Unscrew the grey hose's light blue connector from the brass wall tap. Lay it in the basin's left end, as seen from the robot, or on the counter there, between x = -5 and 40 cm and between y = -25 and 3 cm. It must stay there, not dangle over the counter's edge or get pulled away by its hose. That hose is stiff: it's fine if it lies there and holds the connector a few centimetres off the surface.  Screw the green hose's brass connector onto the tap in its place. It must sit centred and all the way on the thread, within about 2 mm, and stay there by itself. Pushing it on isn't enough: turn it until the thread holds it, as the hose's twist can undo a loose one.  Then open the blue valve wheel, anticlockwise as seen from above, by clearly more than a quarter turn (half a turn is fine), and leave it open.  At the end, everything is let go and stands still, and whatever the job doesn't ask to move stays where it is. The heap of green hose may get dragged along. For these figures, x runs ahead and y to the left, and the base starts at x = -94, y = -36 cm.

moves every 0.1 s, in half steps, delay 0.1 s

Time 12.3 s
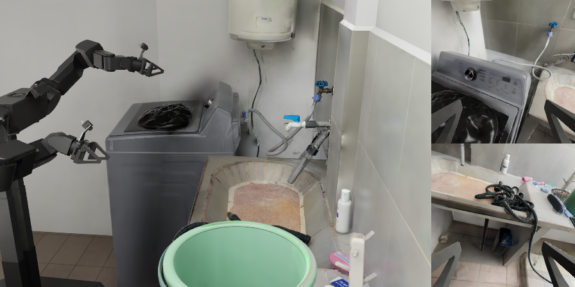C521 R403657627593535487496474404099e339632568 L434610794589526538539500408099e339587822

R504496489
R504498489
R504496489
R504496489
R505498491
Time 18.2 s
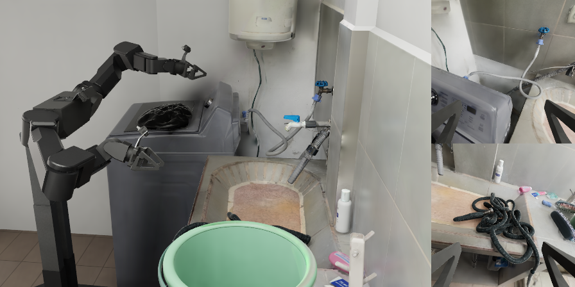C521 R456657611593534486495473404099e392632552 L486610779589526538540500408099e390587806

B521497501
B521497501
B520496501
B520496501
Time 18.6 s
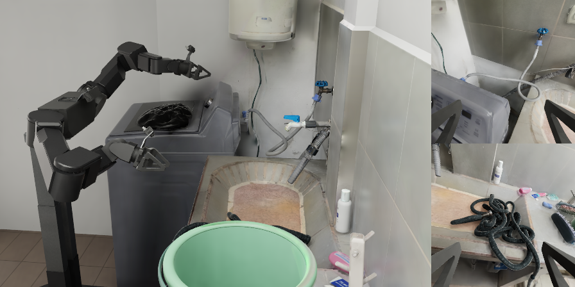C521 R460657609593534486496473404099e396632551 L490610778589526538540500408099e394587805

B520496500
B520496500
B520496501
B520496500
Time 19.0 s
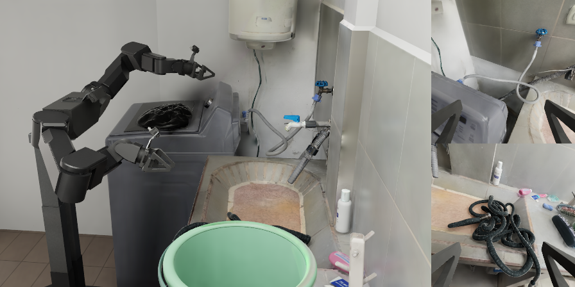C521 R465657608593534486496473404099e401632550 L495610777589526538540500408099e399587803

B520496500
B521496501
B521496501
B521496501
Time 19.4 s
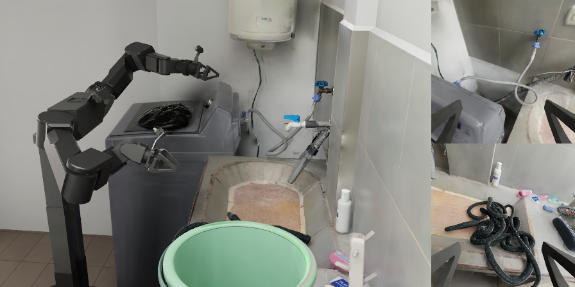C521 R470657607593534486496473404099e407632548 L500610775589526538540500408099e404587802

B521496500
B520496500
B520496500
B520496501
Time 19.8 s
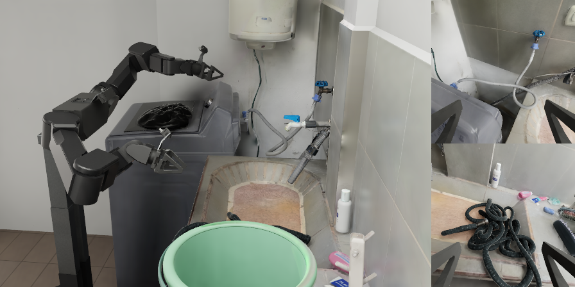C521 R475657605593534486496473404099e411632547 L504610774588526539540500408099e409587800

B520496501
B520496501
B520496501
B520496500
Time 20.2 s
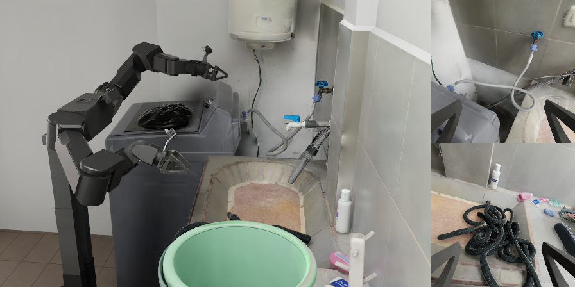C521 R480657604593534487496473404099e417632545 L509610773588526539540500408099e414587799

B521496500
B521496500
B521496501
B521496501
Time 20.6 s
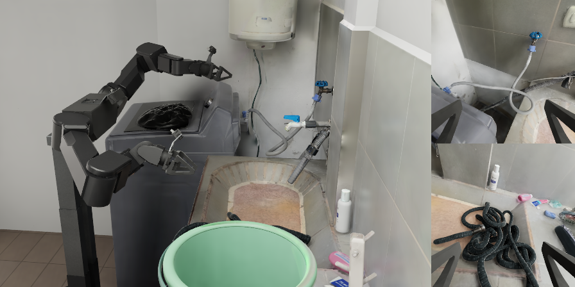C521 R485657602593534487496473404099e421632544 L514610771588526539540500408099e418587798

B520496501
B520497501
B520497501
B520497500
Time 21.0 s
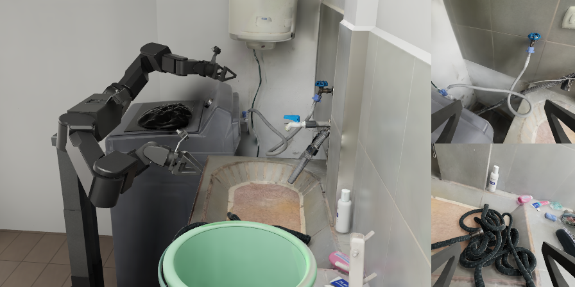C521 R489657601593534487496473404099e426632543 L518610770588526539540500408099e423587796

B520496500
B520496501
B520496501
B520496500
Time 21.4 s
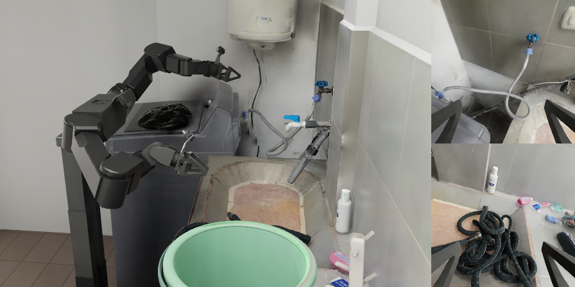C521 R495657600593534487496473404099e431632541 L524610769588526539540500409099e428587795

B521496500
B521496501
B521496501
B520496500
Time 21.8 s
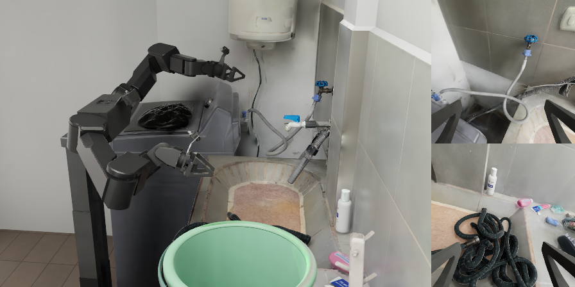C521 R500657598593534487496473404099e436632540 L528610768588526539540500409099e433587793

B520496500
B520496501
B520496501
B520496500
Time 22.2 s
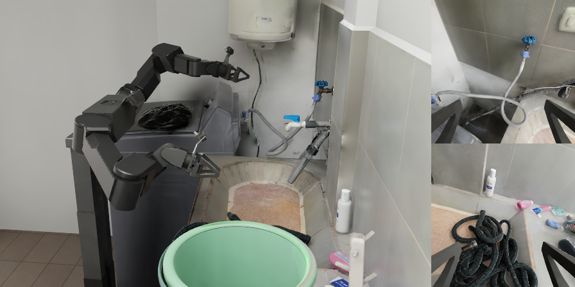C521 R504657597593534487496473404099e441632539 L533610766588526539540500409099e437587792

B520496500
B521496501
B521496501
B521496500
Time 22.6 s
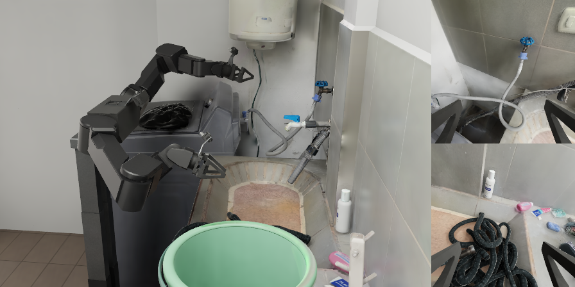C521 R509657596593534487496473404099e446632537 L537610765588526539541500409099e442587791

B521496500
B520496501
B520496501
B520496501
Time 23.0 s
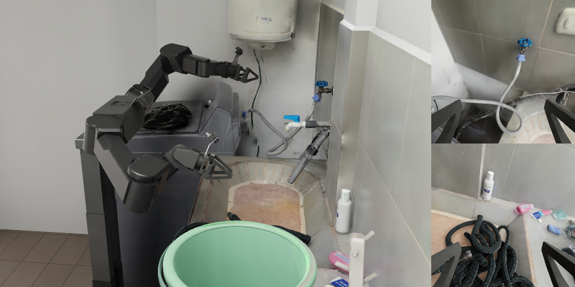C521 R515657594593534487496473404099e451632536 L543610764588526539541500409099e447587789

B520496501
B520496500
B520496500
B520496500
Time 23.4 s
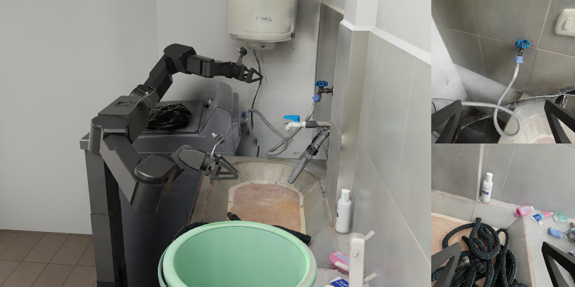C521 R519657593593534487497473404099e456632534 L547610762588526539541500409099e452587788

B520496501
B520496501
B521496501
B521496500
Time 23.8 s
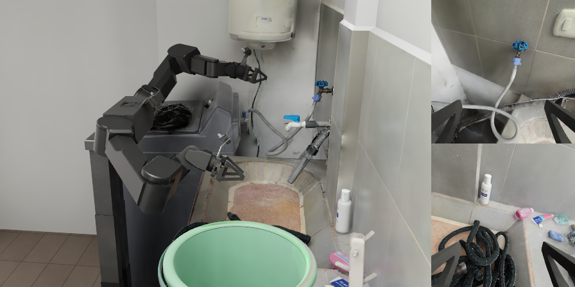C521 R524657592593534487497473404099e460632533 L551610761588526539541500409099e456587787

B521496500
B520496501
B520496501
B520496500
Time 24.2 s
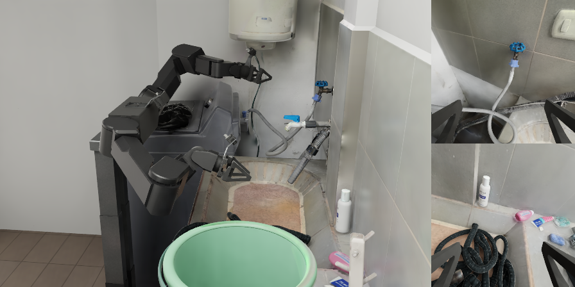C521 R529657591593534487497473404099e465632532 L556610760588526539541500409099e461587785

B520496500
B520496501
B520496501
B521496501
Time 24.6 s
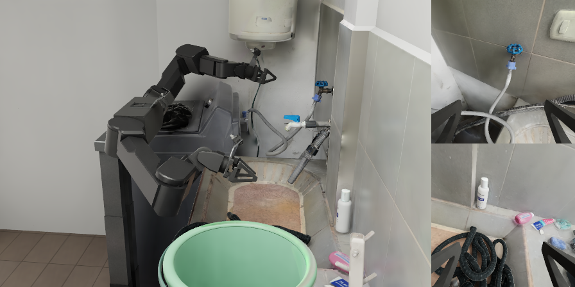C521 R533657589593534487497473404099e470632530 L561610759588526539541500409099e465587784

B521497500
B521497500
B521496501
B520496501
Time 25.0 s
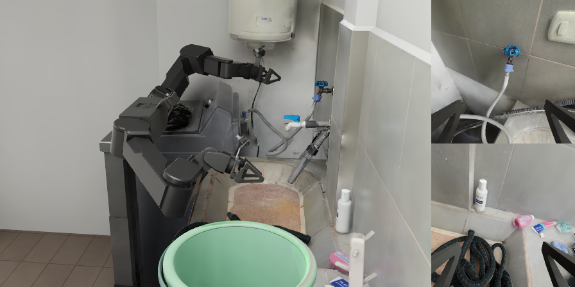C521 R539657588593534487497473404099e476632529 L567610757588526540541500409099e471587782

B520496500
B520496500
B520496501
B520496501
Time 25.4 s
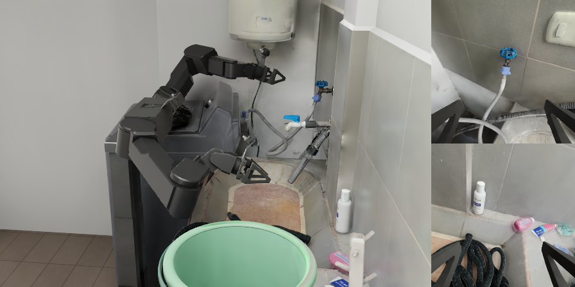C521 R544657587593534487497473404099e481632527 L571610756588526540541500409099e475587781

B520496501
B520496500
B520496500
B521496501
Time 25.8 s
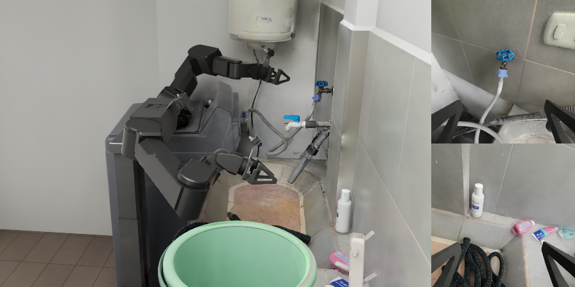C521 R549657585593534488497473404099e486632526 L576610755588526540541500409099e480587780

B521496501
B521496500
B520496500
B520496501
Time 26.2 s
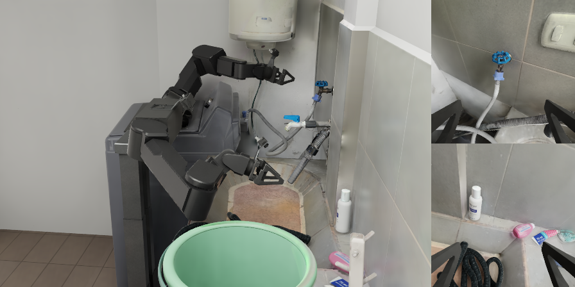C521 R553657584593534488497473404099e490632525 L580610753588526540541500409099e484587778

B520496501
B520496501
B520496500
B520496500
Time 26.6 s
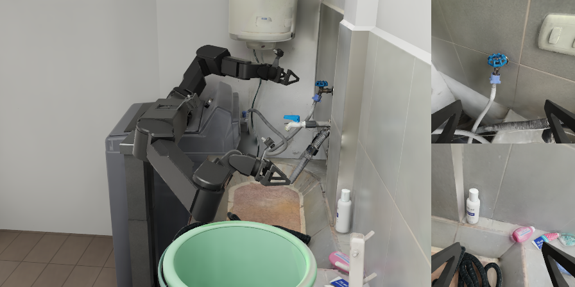C521 R558657583593534488497473404099e495632524 L585610752588526540541500409099e489587777

B520496500
B520496501
B516497501
B511498500
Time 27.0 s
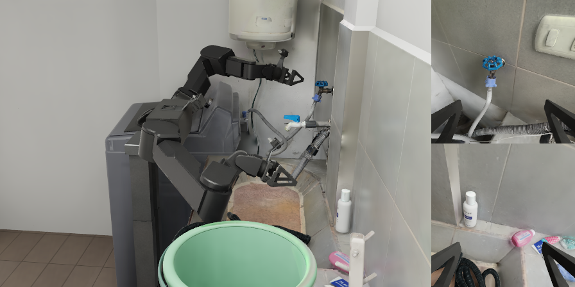C521 R563657581593534488497473404099e499632522 L590610751588526540541500409099e493587776

B506499500
hold
hold
hold
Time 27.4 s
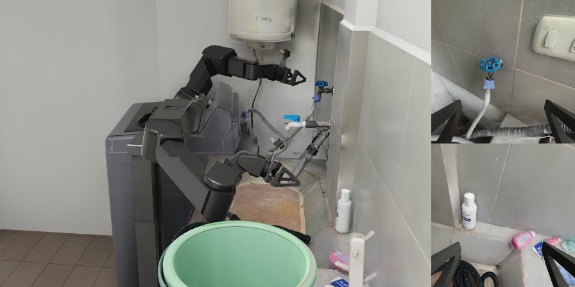C521 R564657581593534488497473404099e501632522 L591610751588526540541500409099e495588775

hold
L507506507502498502500
L512514513504498501500
L524536527509496505488
L533552542511492509488
L523546537505492507494
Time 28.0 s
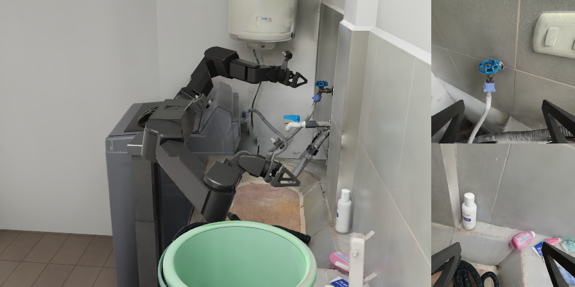C521 R564657581593534488497473404099e501632522 L595615753587525542542507410087e498590776

L523538537507494505489
L527538541509494505489e521528505
L528558549505490511495
L516534532503492506500
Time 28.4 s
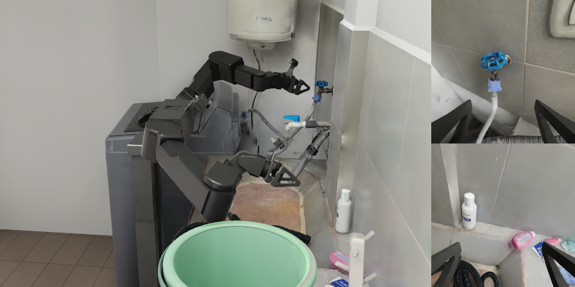C521 R564657581593534488497473404099e501632522 L600625760584527546544515411075e503595776

L513514527504494501491
L517518524506496501491e515526506
L517524526506494503500e517530506
L513532525500494504500
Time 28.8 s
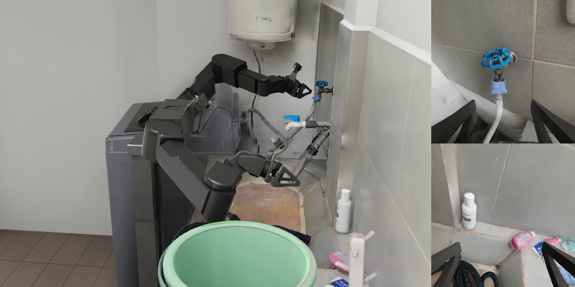C521 R564657581593534488497473404099e501632522 L603628762583526549545519413066e505597776

L511514523
L508504519502496500500
L506504517
L508508517502496502500e505526509
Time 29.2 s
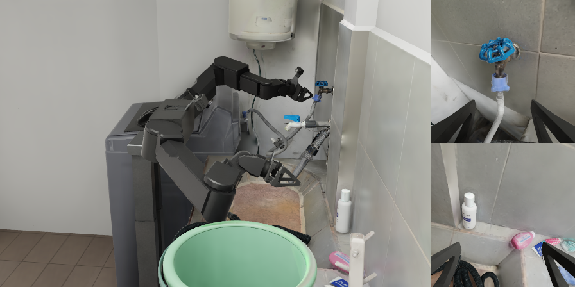C521 R564657581593534488497473404099e501632522 L604630765582526550547520414066e507601777

L508512515e507532509
L504522520498496502500
L502506520
L501498512
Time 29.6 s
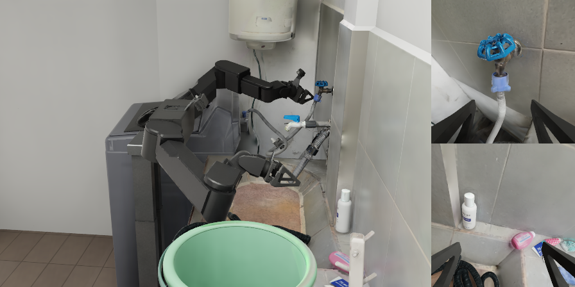C521 R564657581593534488497473404099e501632522 L606633766582526551546522414066e508604778

L501498510e499510506
L499498510e499510506
L497504512
L497500512
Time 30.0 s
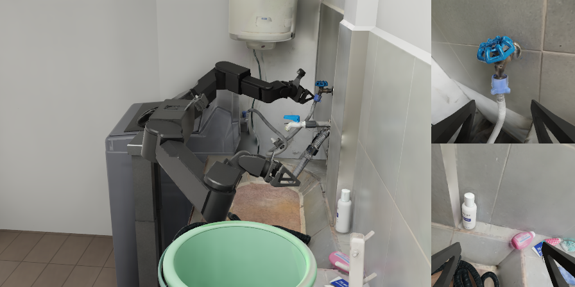C521 R564657581593534488497473404099e501632522 L606632766582525551547522414066e508605778

L499498506
L500498504
L500496502
hold
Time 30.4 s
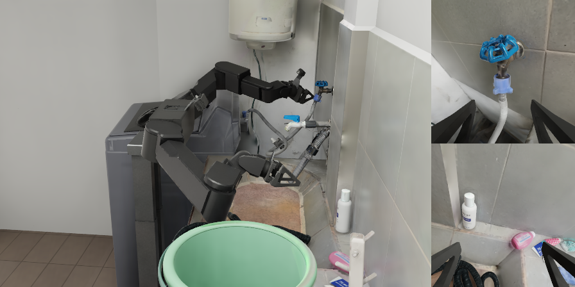C521 R564657581593534488497473404099e501632522 L606632767582525552547522415066e508605778

hold
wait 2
L509502505500498502496
L515504510
L533506520502496500494
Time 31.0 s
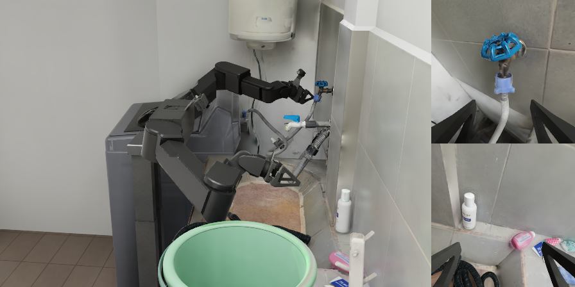C521 R564657581593534488497473404099e501632522 L607633769581526553548523415063e509606778

L541510523502494498500e527518493
L532504514e523518493
L529504508
L529498508502500498500
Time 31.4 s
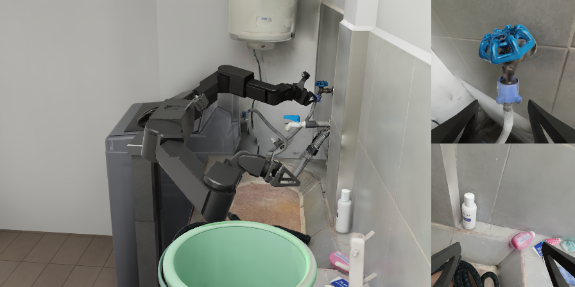C521 R564657581593534488497473404099e501632522 L612636773579526555551523417059e512609777

L530496510
L520504502
L518498500500498500494
L520498498500500500494
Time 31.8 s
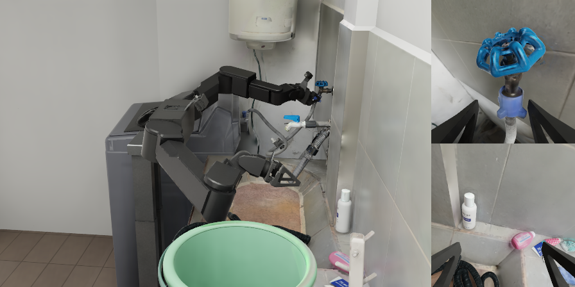C521 R564657581593534488497473404099e501632522 L615637776578525557552523418056e514610776

L522498497
L516498502
L514498498
L514496498
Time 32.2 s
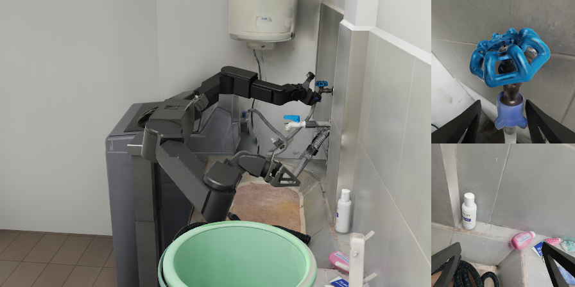C521 R564657581593534488497473404099e501632522 L618638778578525557552523418053e515610776

L516498500
L514496498500500500460
L509496495500500500460
L502492502500498498461
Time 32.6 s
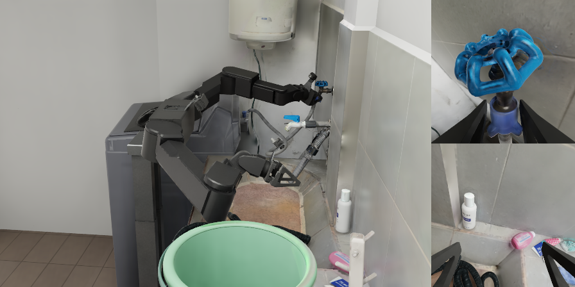C521 R564657581593534488497473404099e501632522 L620638777579526556551524417035e516610775

L502490502500500498465
L502490502500500498465
L500490502500500498465
L500492502
L500494502
L500494502
L500494502
L500494502
L500496502
L500496502
L500496502
L502496502498508500490
L502496500494516501490
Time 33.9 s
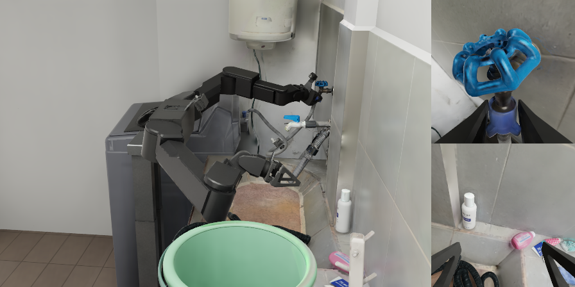C521 R564657581593534488497473404099e501632522 L620638777580526554549523416035e515611776

L500494500490526501490
L498496502488532501490
L497496504488534499490
L498496504486534502490
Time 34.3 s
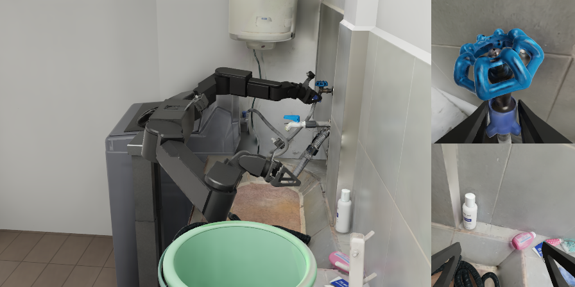C521 R564657582593534488498473404099e502632522 L620639776590530531528516405035e506612781

L497496504486534502490
L498494504488534501490
L498496504488532501490
L498494504488532501490
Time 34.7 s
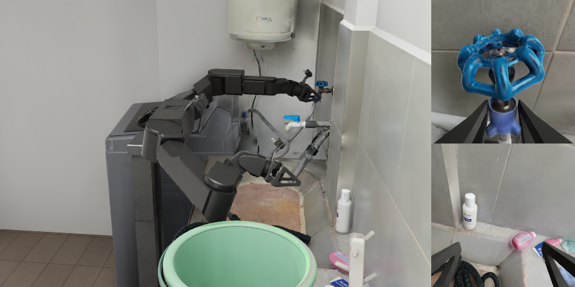C521 R564657582593534488498473404099e502632522 L621639776594533503501507400035e500614784

L498494504488534503490
L499494506486532504490
L501494508488528501490
L502494504490528501490
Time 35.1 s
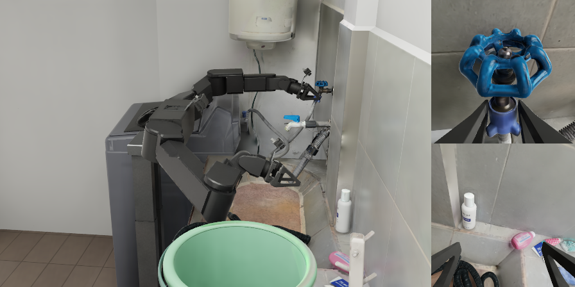C521 R564657581593534488497473404099e501632522 L620639775591534475475497403035e500615784

L502496502492524501490
L504494503494516501490
L504494500496508500490
L504496500
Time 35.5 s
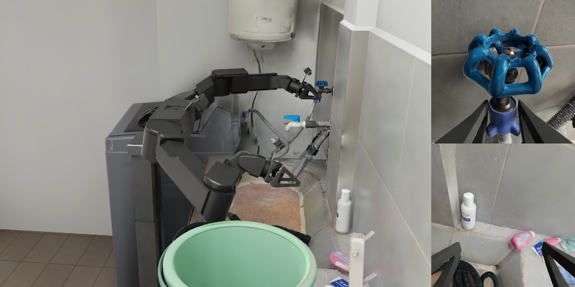C521 R564657581593534488497473404099e501632522 L620639775586533461462492408035e504614782

L504496498
L504496498
L504496498
L504494498
L502494500
L502496500
L502496500
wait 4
L502498500500500500529
L502498500500500500529
L500498500500500500525
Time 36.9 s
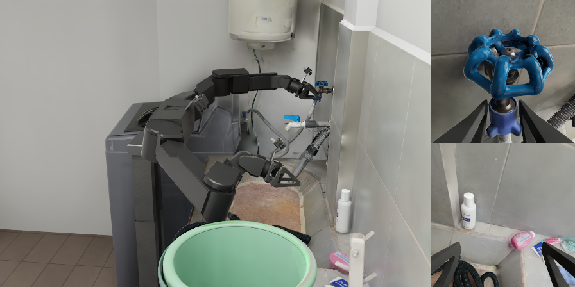C521 R564657581593534488497473404099e501632522 L621638776587533463463492407057e505614782

L497504488502504502507
L496504486
L497504492
L499500492
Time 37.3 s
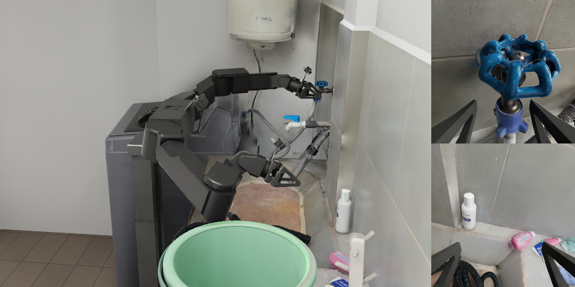C521 R564657581593534488497473404099e501632522 L621638776587533463463492407063e504614782

L499500494504494501510
L500498496506484499510
L497494488510478497506
L491498493512472499500
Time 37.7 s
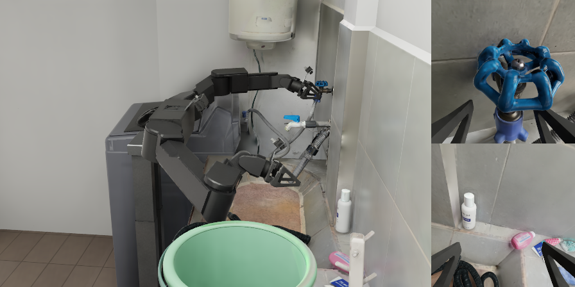C521 R564657581593534488497473404099e501632522 L622637777591534477476497403072e503614783

L490496485512472499500
L493496479512474499500
L495496476512474499500
L496498482514470498500
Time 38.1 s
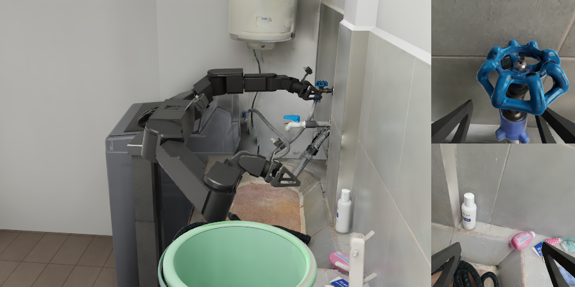C521 R564657581593534488497473404099e501632522 L621637780594533508507506400073e500614784

L498498480514472498500
L503496473514474498500
L505498475514472500500
L505500475514472500500
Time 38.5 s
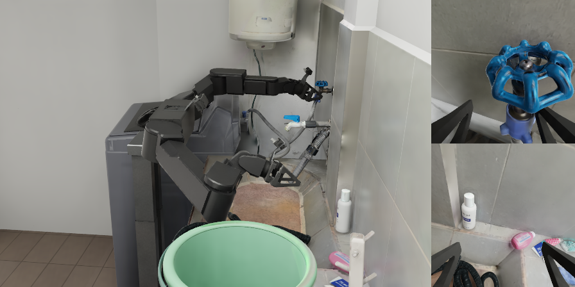C521 R564657581593534488497473404099e501632522 L620635780589529536533515407073e506612781

L505502477514472500500
L504510481514472502500
L504514483514472502500
L504510485514470502500
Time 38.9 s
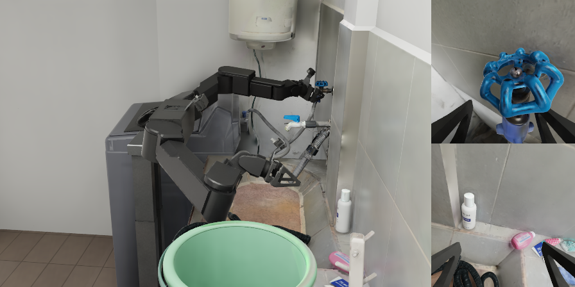C521 R564657581593534488497473404099e501632522 L620635779577524559555522419073e517609774

L507508489514468502491
L509506491514468500491
L506504501516466500490
L503506506516464500495
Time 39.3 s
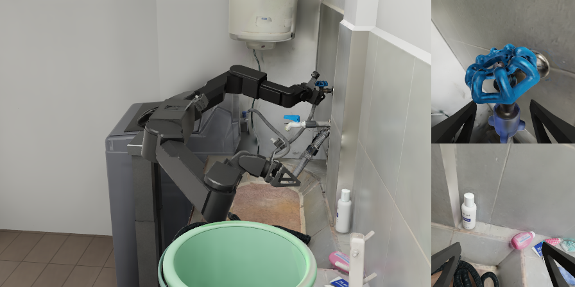C521 R564657581593534488497473404099e501632522 L619635777561518577572528437060e529607764

L505504505514470500494
L506502503512476501500
L501500510506486499460
L503500508502494502460
